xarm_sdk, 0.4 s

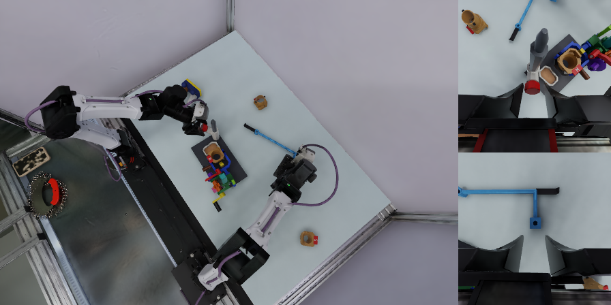R 500 -181 62, 55 27 -79, 41 -91 -3, 50. L 326 164 106, 55 -61 -57, -70 -71 9, 47. Camera 217 -169 955, 15 21 -97, 81 -59 0
right.set_servo_cartesian([499.6, -181.2, 62.0, -178.1, -37.4, 22.8])
right.set_gripper_position(507)
left.set_servo_cartesian([325.9, 163.6, 105.8, 171.2, -54.8, -37.2])
left.set_gripper_position(475)

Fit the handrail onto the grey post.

right.set_servo_cartesian([499.6, -181.3, 62.1, -178.1, -37.4, 22.9])
right.set_gripper_position(515)
left.set_servo_cartesian([327.2, 164.3, 105.3, 172.0, -54.7, -37.6])
left.set_gripper_position(49)
